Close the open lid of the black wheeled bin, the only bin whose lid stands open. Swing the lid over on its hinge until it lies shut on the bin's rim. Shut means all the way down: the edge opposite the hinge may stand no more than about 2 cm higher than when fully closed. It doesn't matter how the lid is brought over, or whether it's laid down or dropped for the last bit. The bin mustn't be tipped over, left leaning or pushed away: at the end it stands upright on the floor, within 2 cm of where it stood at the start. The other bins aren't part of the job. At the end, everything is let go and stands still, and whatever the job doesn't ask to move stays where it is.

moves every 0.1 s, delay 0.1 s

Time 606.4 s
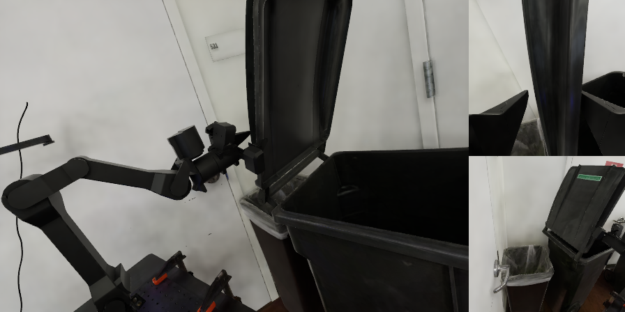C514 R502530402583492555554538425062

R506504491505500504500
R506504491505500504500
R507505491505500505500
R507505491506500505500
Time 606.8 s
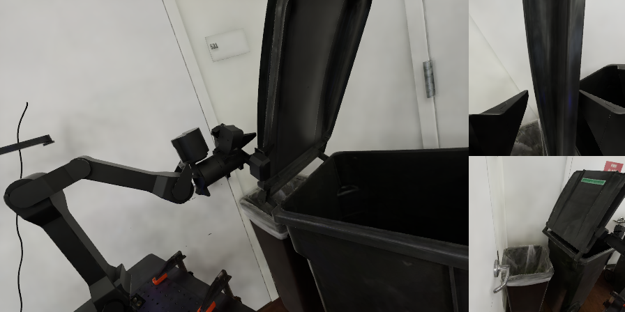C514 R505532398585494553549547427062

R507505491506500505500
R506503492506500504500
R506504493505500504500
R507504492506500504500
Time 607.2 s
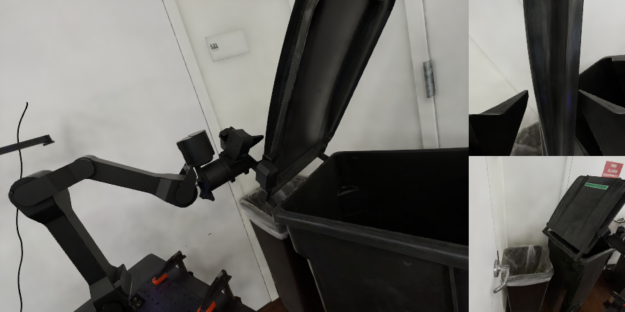C514 R509536393586496551544556430062

R507505493506500504500
R507505493506500505500
R506503494506500504500
R505504494506500504500
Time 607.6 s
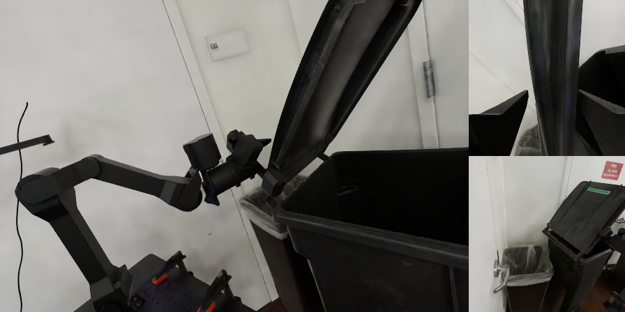C514 R512540389588499548537566434062

R505505494506500504500
R506505493506500504500
R506506493506500504500
R505504495505500503500
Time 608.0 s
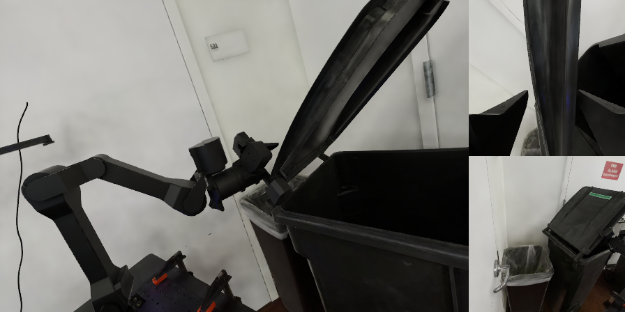C514 R515544385589502546530573439062

R505504496505500503500
R505505495506500504500
R505505495506500504500
R505506495506500504500
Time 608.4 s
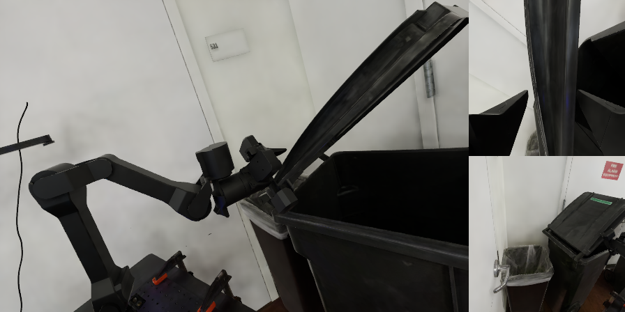C514 R517548383589505545524579444062

R504503496505500503500
R504503497505500503500
R505505497506500504500
R505506496506500504500
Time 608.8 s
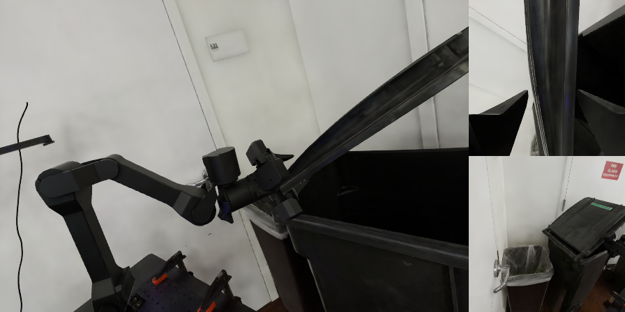C514 R519553380590509543516585449062

R505506497506500504500
R504504497505500503500
R504504497505500503500
R503505498506500503500
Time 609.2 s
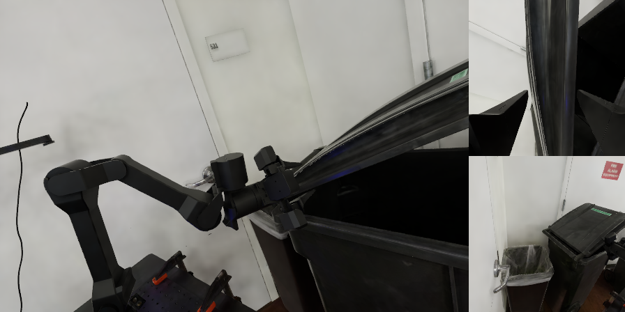C514 R521559377589513543508589455062

R504505498506500503500
R504505498506500503500
R504504498505500503500
R503504498505500503500
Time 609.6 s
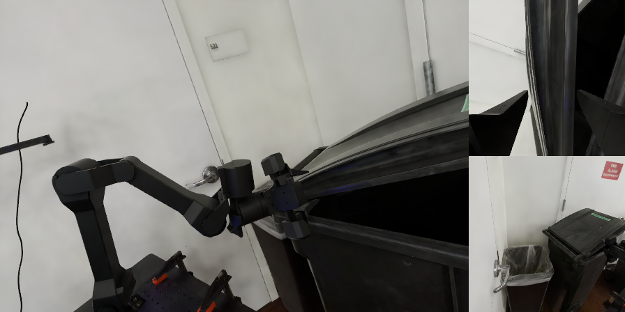C514 R523564376589517542500593462062

R503504499506500503500
R503505499506500503500
R504506498506501503500
R503504499505500502500
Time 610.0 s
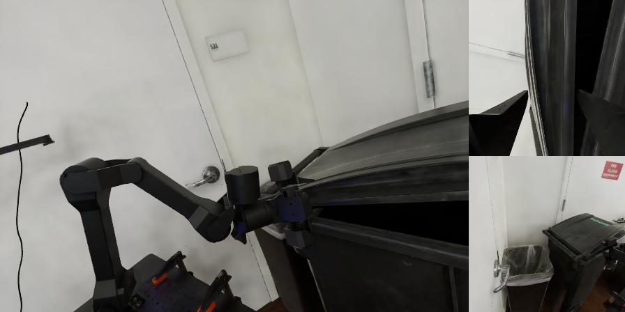C514 R523570374588521542492595469062

R503503500505500502500
R503503500505500502500
R503503500505500502500
R502504499505500503500
